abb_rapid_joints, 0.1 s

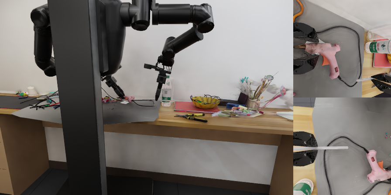R joints -74 -89 107 -135 -18 39 39, 258 -304 69, 3 23 -97, 100 -7 1, 6. L joints -27 24 -53 -106 -8 51 -54, 376 -62 49, 3 -61 -79, -100 -4 0, 32. Camera -917 -317 383, 97 7 -25, 7 -100 0
T_ROB_R: MoveAbsJ [-73.7,-88.6,107.5,-134.9,-17.7,38.9,38.9], vmax, fine, tool0;
T_ROB_R: g_MoveTo 5.7;
T_ROB_L: MoveAbsJ [-27.3,24.1,-52.5,-106.2,-8.1,51.4,-54.0], vmax, fine, tool0;
T_ROB_L: g_MoveTo 32.5;

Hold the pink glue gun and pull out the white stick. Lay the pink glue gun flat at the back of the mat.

T_ROB_R: MoveAbsJ [-73.1,-90.4,108.1,-133.2,-16.9,36.1,39.4], vmax, fine, tool0;
T_ROB_R: g_MoveTo 0.0;
T_ROB_L: MoveAbsJ [-29.4,22.9,-53.4,-103.0,-8.0,49.5,-55.2], vmax, fine, tool0;
T_ROB_L: g_MoveTo 0.0;
